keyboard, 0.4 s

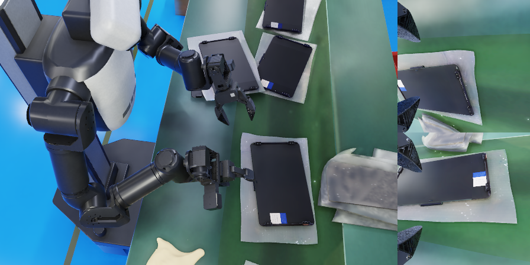R 146 1121 493, 55 83 11, -84 55 6, 86. L 156 1101 724, 39 84 -37, 89 -44 -7, 85. Camera 1242, 0 85 53, 100 0 0

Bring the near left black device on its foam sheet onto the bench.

R> x1 L> d10 r49 w79 i6 q4 j8 z6
